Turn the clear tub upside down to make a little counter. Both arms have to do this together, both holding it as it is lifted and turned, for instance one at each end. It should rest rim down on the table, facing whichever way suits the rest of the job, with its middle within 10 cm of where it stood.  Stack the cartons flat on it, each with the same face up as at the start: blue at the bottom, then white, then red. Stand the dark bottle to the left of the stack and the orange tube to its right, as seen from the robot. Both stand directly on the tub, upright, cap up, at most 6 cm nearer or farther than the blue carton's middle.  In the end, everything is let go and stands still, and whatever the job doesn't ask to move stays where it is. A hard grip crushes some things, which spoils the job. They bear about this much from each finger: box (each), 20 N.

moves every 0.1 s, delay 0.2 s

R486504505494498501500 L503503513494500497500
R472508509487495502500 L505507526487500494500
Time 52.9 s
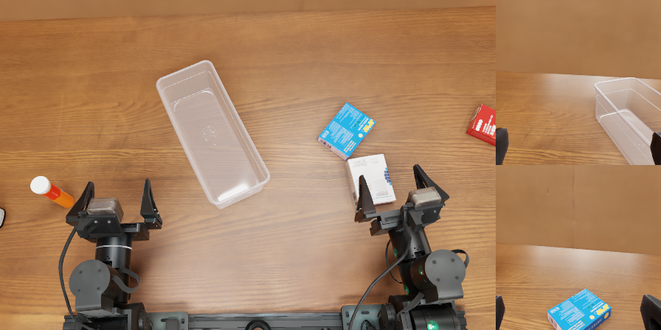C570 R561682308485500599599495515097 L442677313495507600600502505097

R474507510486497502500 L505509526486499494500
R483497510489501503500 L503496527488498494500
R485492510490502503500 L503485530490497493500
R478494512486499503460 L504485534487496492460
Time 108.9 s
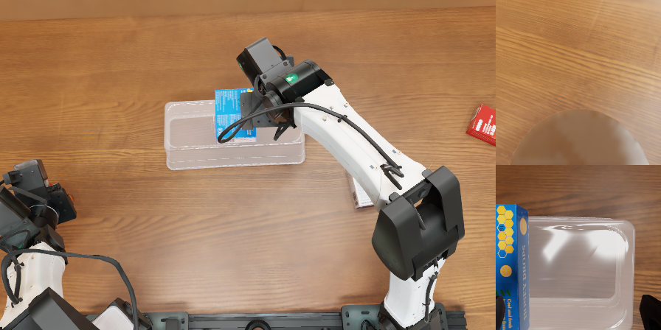C570 R515690341502594534600496508096 L396710318474570567595506530028

R530494484503496503500
R531497482504495503500
R538499479503496503500
R529496484503496503500
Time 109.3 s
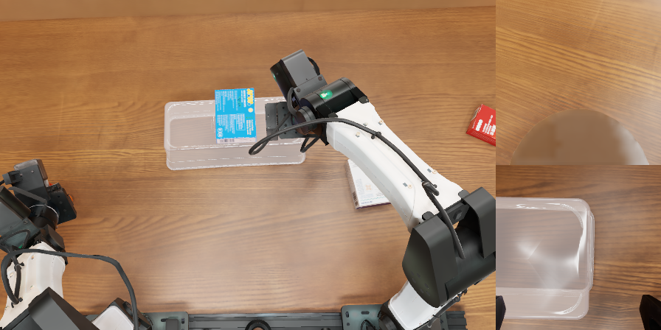C570 R526692337500593536600496509096 L396710318474570567595506530028

R528497485504495503500
R530500483504495503500
R537502479504495502500
R527499484504495502500
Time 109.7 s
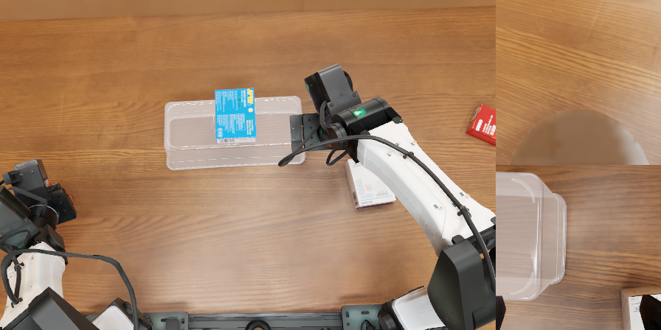C570 R538693332499592538599497510096 L396710318474570567595506530028

R526500484504495502500
R528502483505495502500
R536505479505495502500
R526501483504495502500
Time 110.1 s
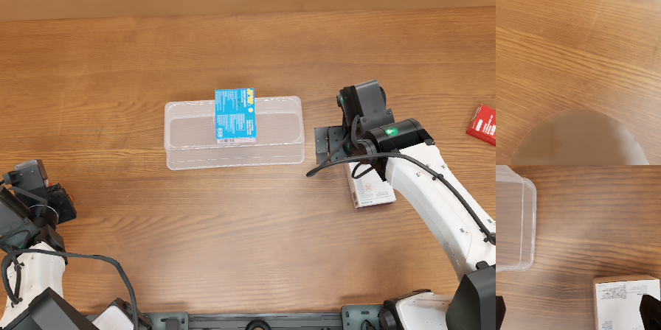C570 R549695327499591540599496511096 L396710318474570567595506530028

R521504485504494502500
R518507487504494502500
R519509485503495501500
R516506487503495501500
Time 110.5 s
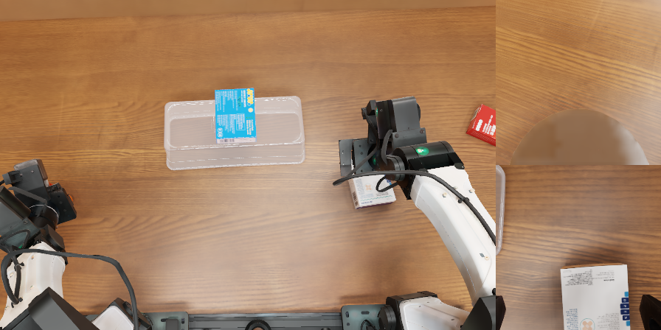C570 R560698323499590543599495512096 L396710318474570567595506530028

R508502491504495502500
R503504494504495502500
R499507495503496503500
R499509494502497503500
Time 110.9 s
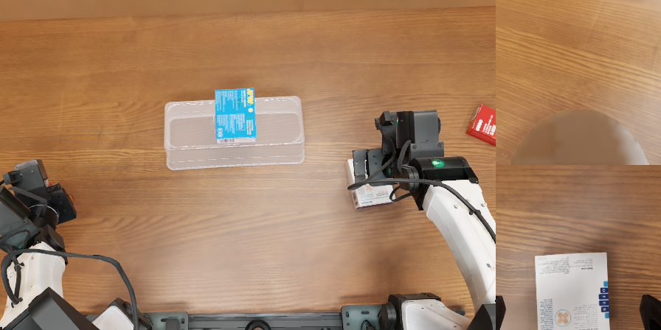C570 R566701320499590544599494514096 L396710318474570567595506530028

R500508494502498502500
R500508495502498502500
R500509495502498502500
R500509495501498502500
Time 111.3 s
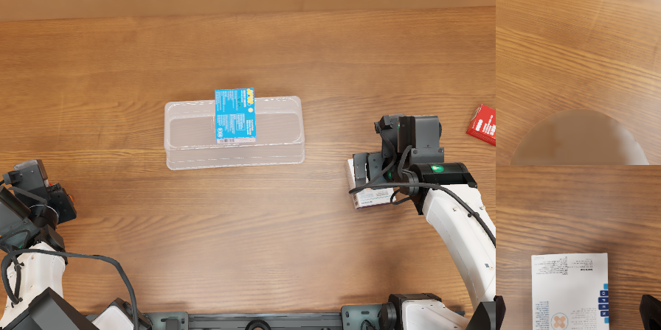C570 R567704320498589545599494515096 L396710318474570567595506530028

R499508494
R499506495501499503500
R498505495501499503500
R498504495
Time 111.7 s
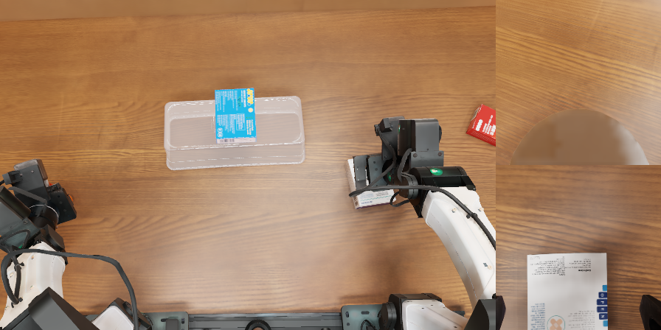C570 R567705320498589546599494516096 L396710318474570567595506530028

R498503495
R498503495
R498501496
R498498499
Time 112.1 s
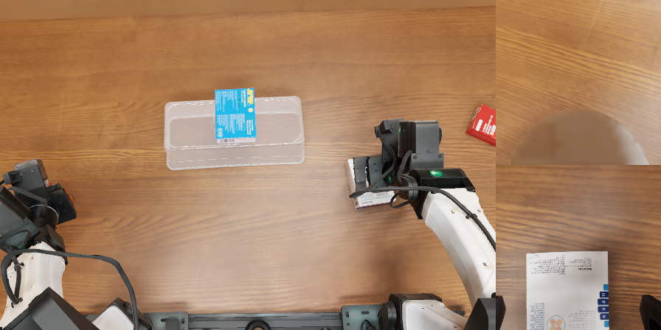C570 R567707319497589545599495516096 L396710318474570567595506530028

R499496501
R500497500
hold
hold
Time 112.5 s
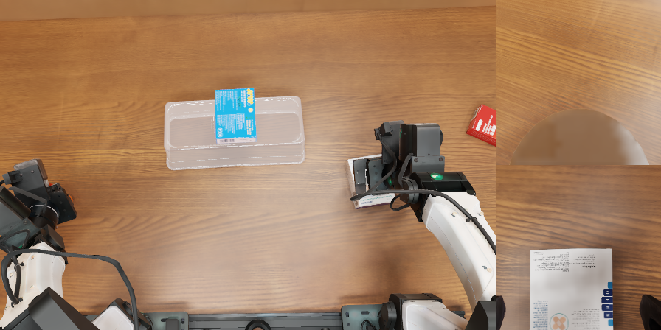C570 R567706318496589546599496517096 L396710318474570567595506530028

hold
hold
R500513497
R499523495499500499500
R499528491497499499500
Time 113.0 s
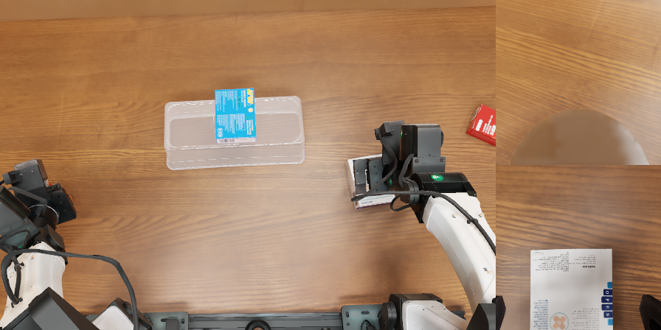C570 R567706319496588547599496517096 L396710318474570567595506530028

R499520493496500499500
R499520495496500499500
R499519498
R499521497497500499500
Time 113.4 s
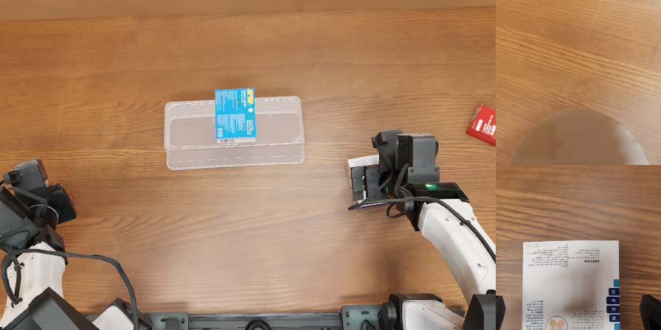C570 R567712317496588548599496517096 L396710318474570567595506530028

R500519496496500499500
R500516497497500499500
R499515497
R499516497
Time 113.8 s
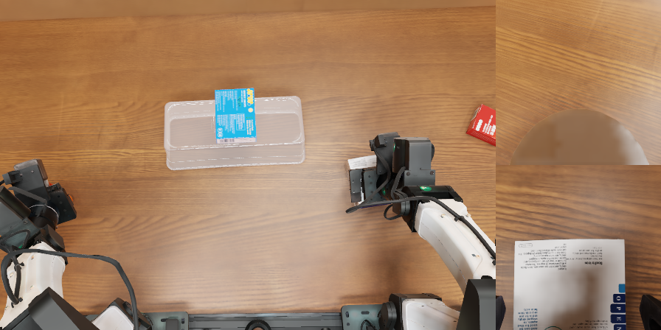C570 R567717317495588548599496517096 L396710318474570567595506530028

R499516497497500499500
R500514497497500499500
R500510497497500499500
R499508497497500499500
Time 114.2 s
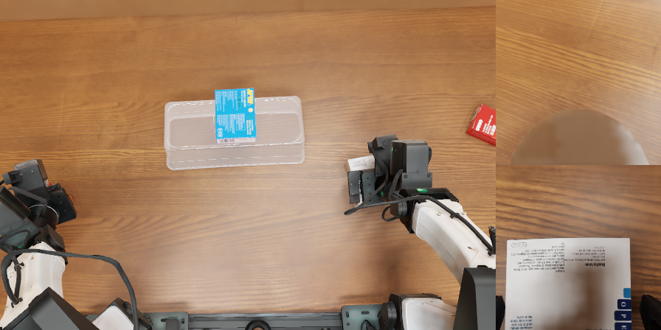C570 R567719317495588548599496517096 L396710318474570567595506530028

R499507498
R499507498
R500507498497500499495
R500504499498500499495
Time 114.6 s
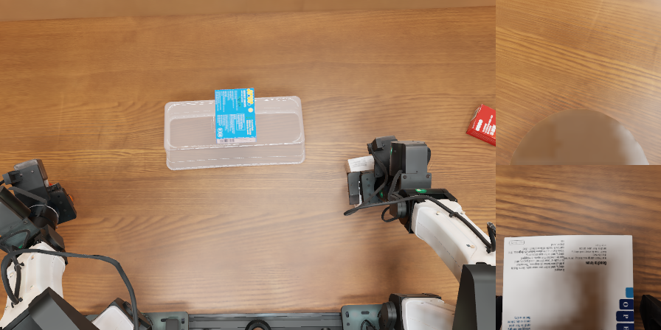C570 R567720317495588547599496517096 L396710318474570567595506530028

R500502500499500499495
R500500501500500500495
R500500501500500500495
R500499501500500500495
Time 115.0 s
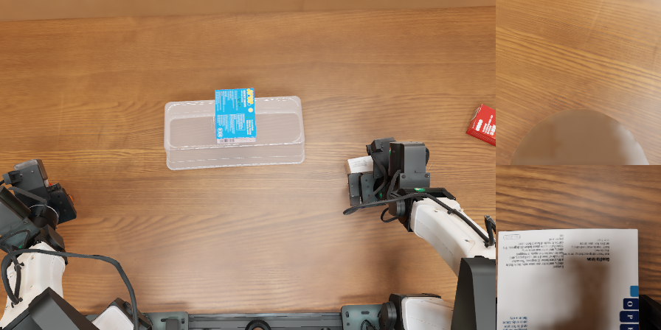C570 R567722316495589545599496517089 L396710318474570567595506530028

R500499501500500500495
R500499501501500500495
R500499501501500500495
hold
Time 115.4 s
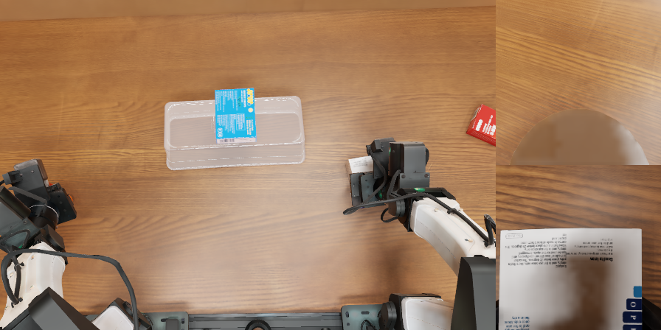C570 R567722316496589545599497517082 L396710318474570567595506530028

hold
hold
hold
hold
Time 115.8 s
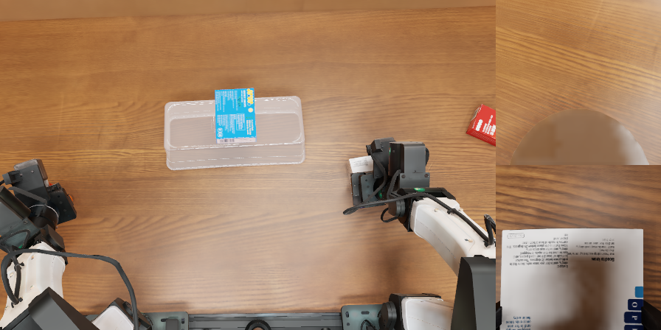C570 R567722316495589545599496517078 L396710318474570567595506530028

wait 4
R500490500500500500495
R500481500500500500495
R499467503501500500495
R498454510503500500500
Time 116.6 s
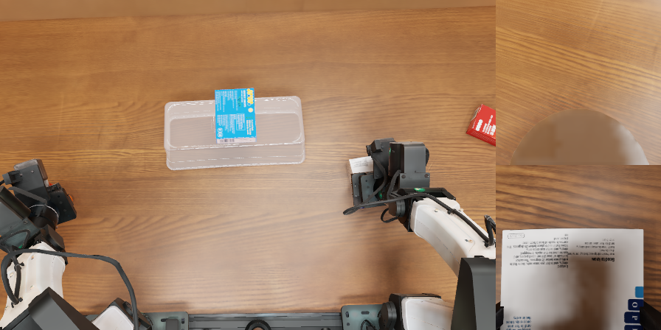C570 R567722315496590544599497517076 L396710318474570567595506530028

R493439515504501500500
R490430516504502500500
R482434520505503500508
R476443521504504500500
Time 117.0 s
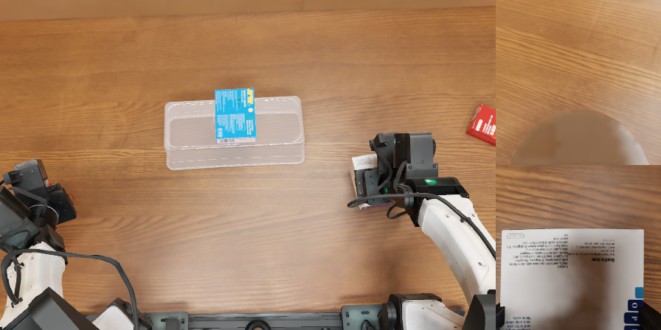C570 R565709314496592540598497518075 L396710318474570567595506530028

R470460519502505501500
R467472519501507501500
R466481518499507500500
R478487513500507500500
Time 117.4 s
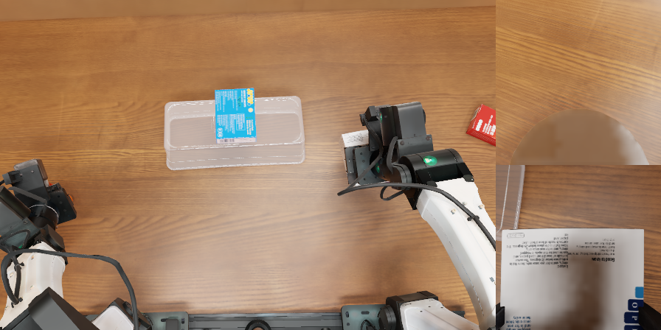C570 R556692320495590543598496519075 L396710318474570567595506530028

R478487515501508500500
R473488515500507500500
R464487519500506500500
R476490514501506500500
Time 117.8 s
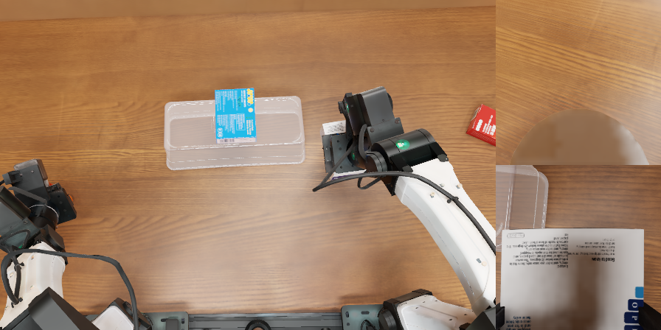C570 R546689323497591542599496517075 L396710318474570567595506530028

R476492514501507500500
R472492515501507500500
R463492519501506500500
R475494514501506500500
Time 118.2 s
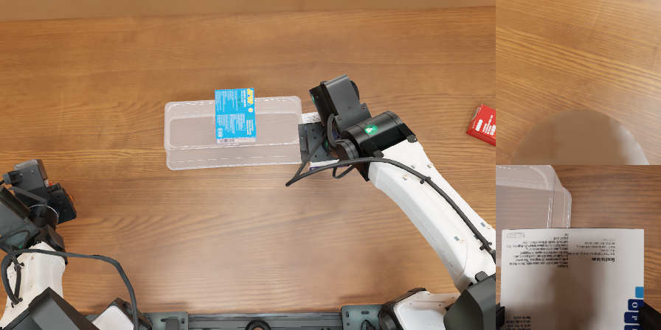C570 R535687327497591542599496515075 L396710318474570567595506530028

R475494514501506500500
R472493516502506499500
R462493519502505499500
R474495514501505499500
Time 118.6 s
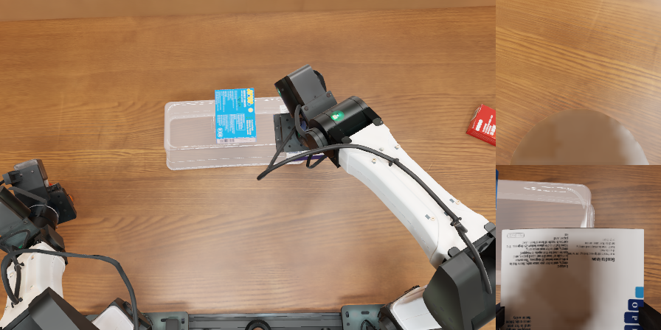C570 R524686332498591542599496512075 L396710318474570567595506530028

R475495514502505500500
R472493516502505500500
R462493518503504500500
R473497513502504500500
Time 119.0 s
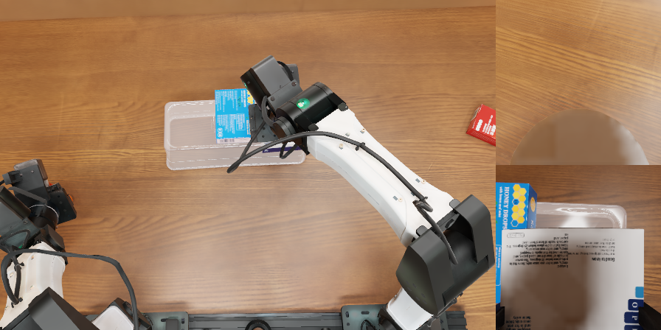C570 R513685336499591543599496511075 L396710318474570567595506530028

R474497513502505499500
R472494516502505499500
R465493519503504500500
R473496513502503500500
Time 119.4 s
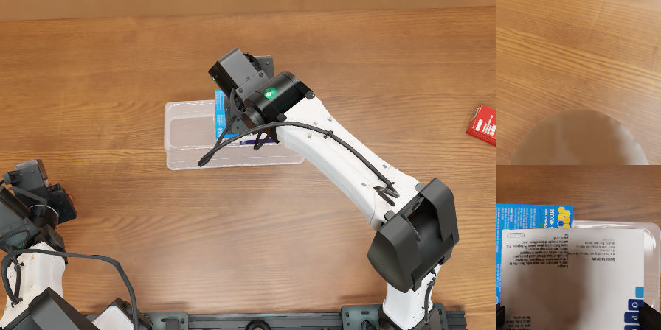C570 R503684340500590544599495510075 L396710318474570567595506530028

R483498510502504500500
R489498508501504500500
R493507507501503499500
R496514505
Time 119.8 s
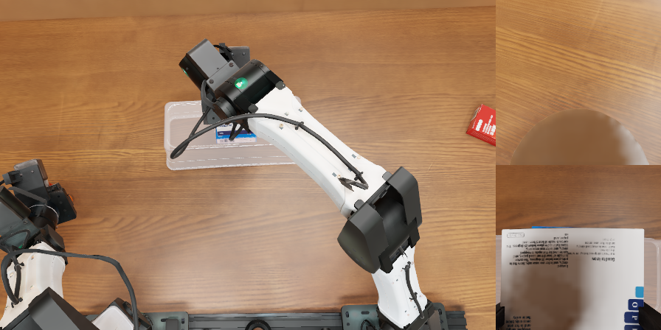C570 R493683343500589545600496508075 L396710318474570567595506530028

R498516503
R502519501500502498500
R503520500499502498500
R503517499499502498500
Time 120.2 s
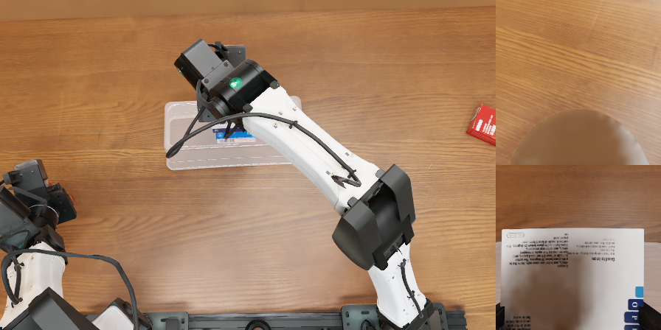C570 R491684345499589546600497508075 L396710318474570567595506530028

R502510500
R502509500
R502510500
R503511500
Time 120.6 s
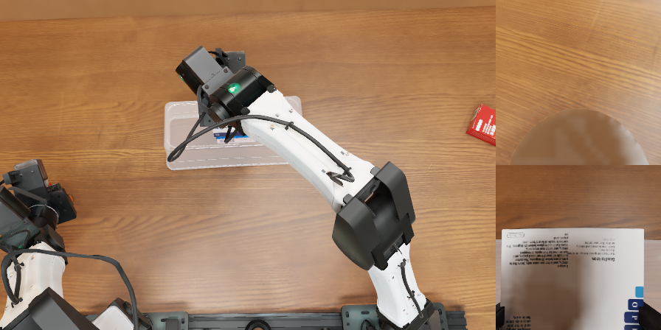C570 R491689345500589546600496507075 L396710318474570567595506530028

R503509500
R503506500
R503505500
R503504499
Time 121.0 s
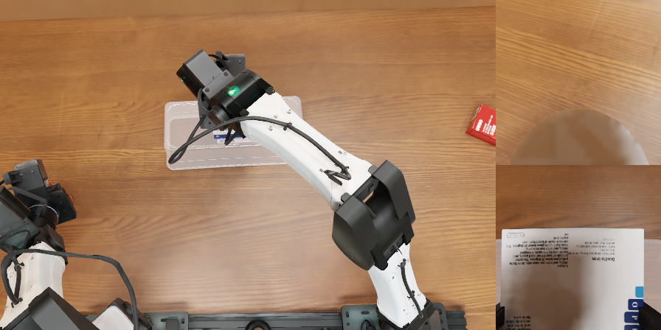C570 R491691345500589545600496507075 L396710318474570567595506530028

R503504500
R503504499
R503503499
R502503499
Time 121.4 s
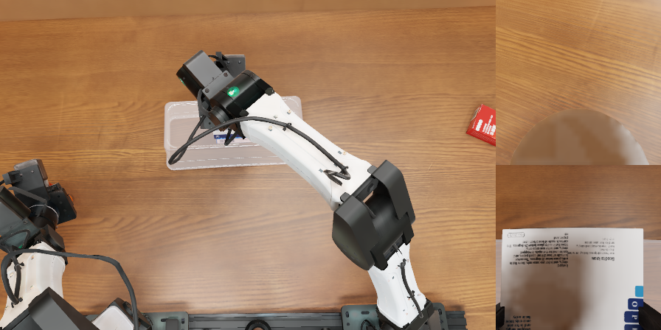C570 R491691345500589546600496507075 L396710318474570567595506530028

R502503499
R502503499
R502503499
R502503499
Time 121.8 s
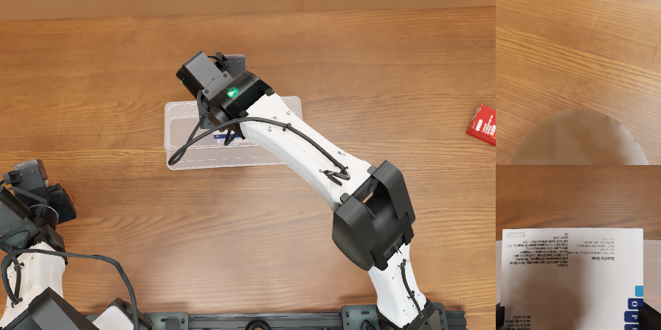C570 R491691345500589546600496507075 L396710318474570567595506530028

R502503499
R502503499
R502503499499500499521
R502503499499500499521
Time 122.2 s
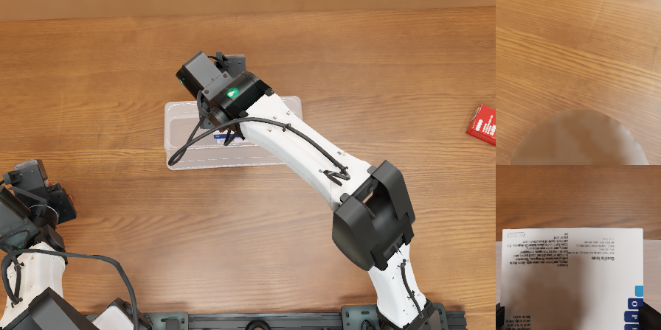C570 R491691345501589546600496506075 L396710318474570567595506530028

R500500501500500499511
R499497502
R499497502
R498496503
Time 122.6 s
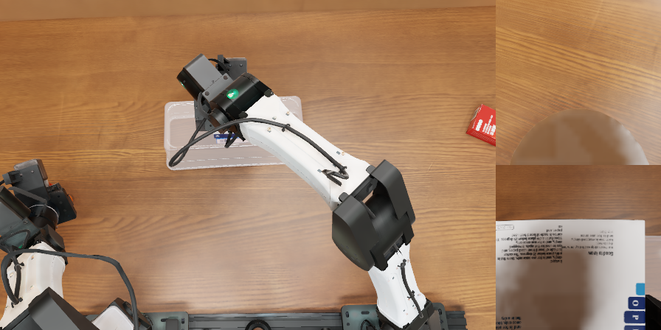C570 R492693344502589545600495506096 L396710318474570567595506530028

R498496503
R498496503
R498488500
R499481497
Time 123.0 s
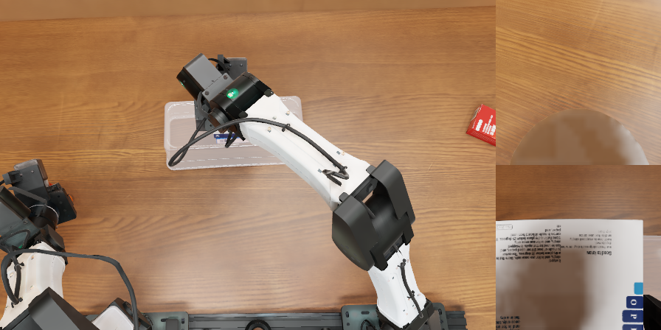C570 R492692344502589545600495505096 L396710318474570567595506530028

R498473495
R496470495
R498467493
R499465493502502502500
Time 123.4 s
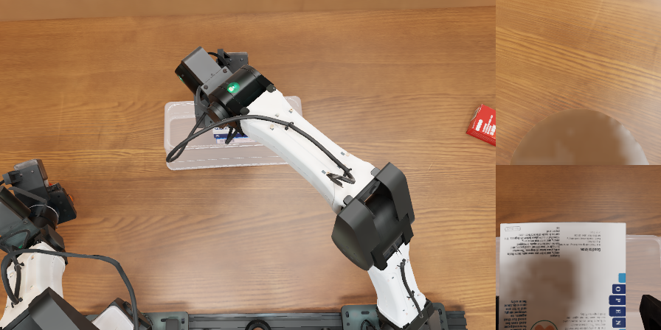C570 R493687343504589544600493505096 L396710318474570567595506530028

R512474494501505502500
R521480498502508503500
R535488498501512502500
R546487498502515502500
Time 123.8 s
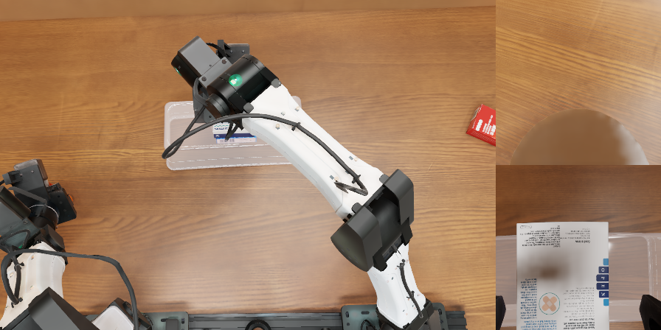C570 R494679342504590544600493504096 L396710318474570567595506530028

R541485501503513503500
R540486502504514504500
R541490501504515503500
R547493501503518503500
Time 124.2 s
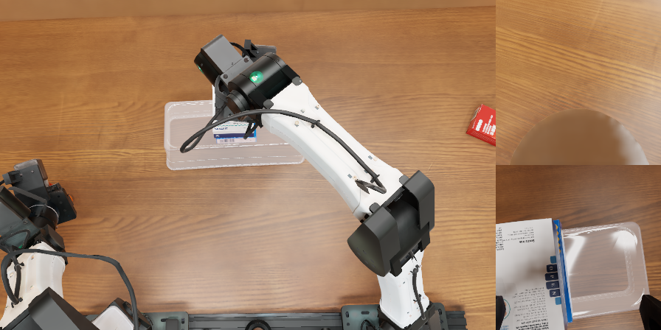C570 R504679342511590542599492492096 L396710318474570567595506530028

R549493502504520503500
R549493502504520503500
R543493501504518503500
R543494501505519502500
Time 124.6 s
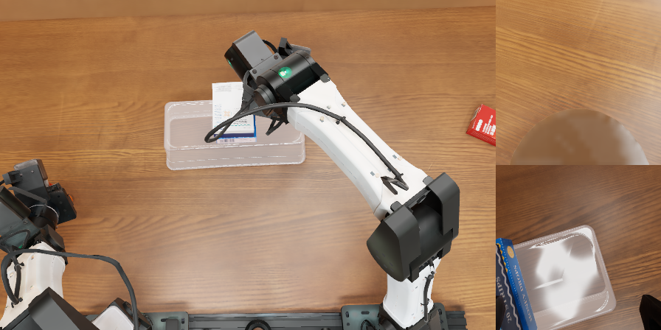C570 R517681344518590540596492475096 L396710318474570567595506530028

R545496501505520502500
R538495500505517502500
R539495501505518502500
R541495500505520502500
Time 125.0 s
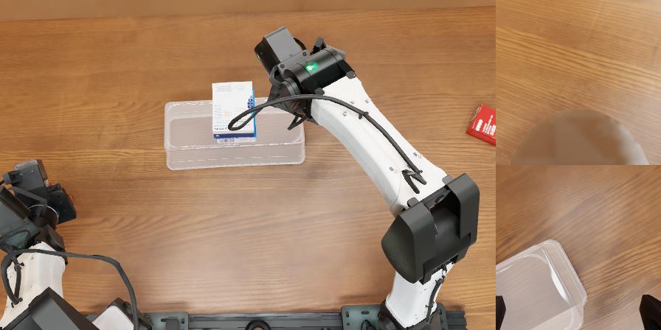C570 R529683346525590536590492457096 L396710318474570567595506530028

R536495500505518502500
R539496500505519501500
R541497499505520501500
R537496499505518501500
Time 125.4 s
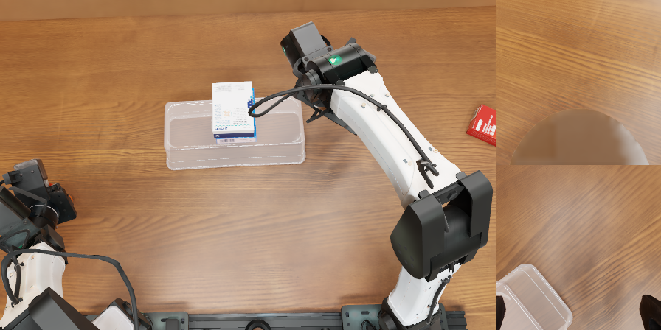C570 R541685348532589532579493440096 L396710318474570567595506530028

R539498499505519501500
R540499499505520500500
R536499498505518500500
R538501499505519499500
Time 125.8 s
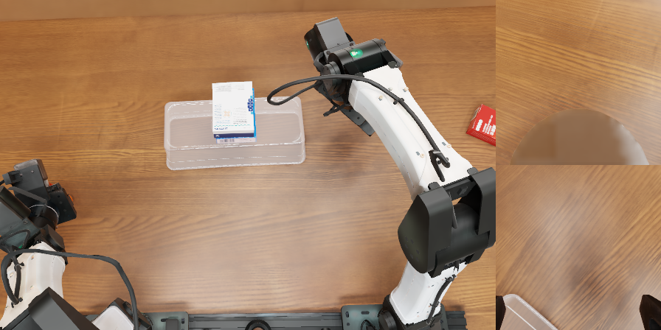C570 R550686350537589527568494427096 L396710318474570567595506530028

R541505499504521499500
R536505499503518499500
R538509499503519499500
R539512500502520498500
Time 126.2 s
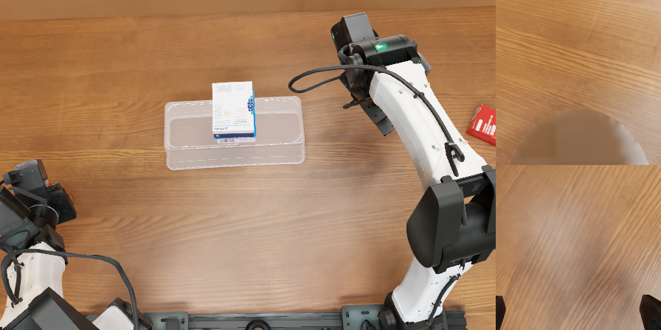C570 R562686352543587523552497415096 L396710318474570567595506530028

R535511500502518498500
R537511501502519498500
R539507502503520498500
R535505503504517498500
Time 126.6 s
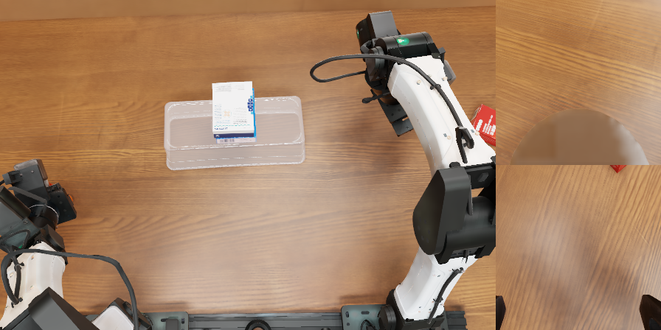C570 R573689354548587515535497407096 L396710318474570567595506530028

R538505502504518498500
R539506502503519498500
R535505502503517498500
R537507501503518497500
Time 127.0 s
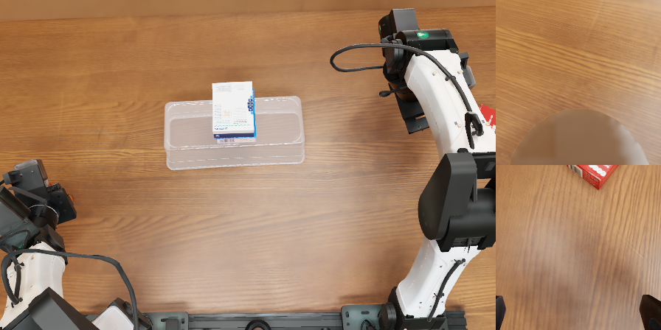C570 R585692357551586509518499402096 L396710318474570567595506530028

R539506501503518497500
R534505501503516497500
R537506500502516497500
R539507501502517497500
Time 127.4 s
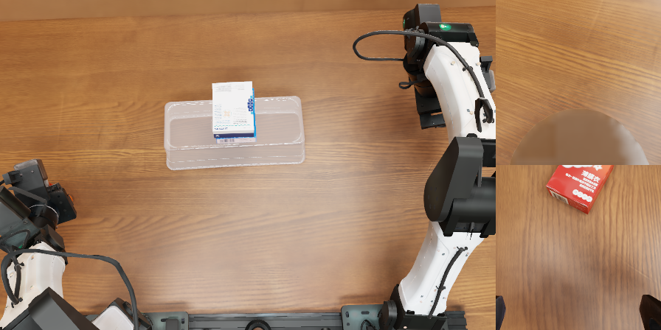C570 R599695359553585500497502400096 L396710318474570567595506530028

R539507501502517497500
R542509500502517496500
R543508501503517496500
R544508501503517496500
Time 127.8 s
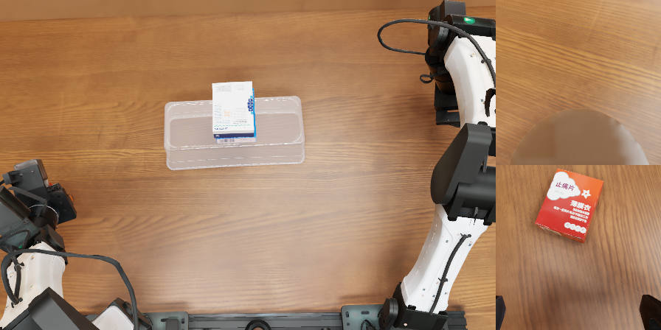C570 R609697361554584493483503402096 L396710318474570567595506530028

R546509500502517496500
R545510500502515496500
R540510500502513496500
R531507499501510497500
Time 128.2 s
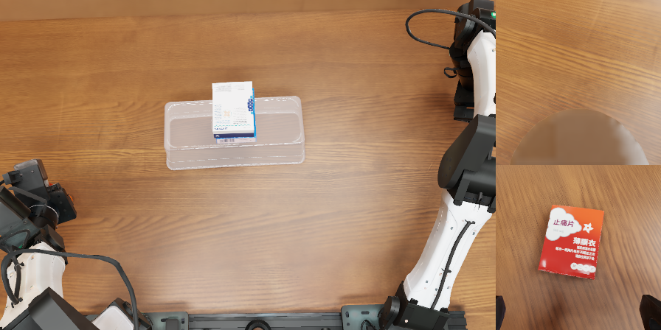C570 R624700363555582485466506406096 L396710318474570567595506530028

R525506499501508497500
R521507500501507498500
R520507498500506498500
R518508497500506498500
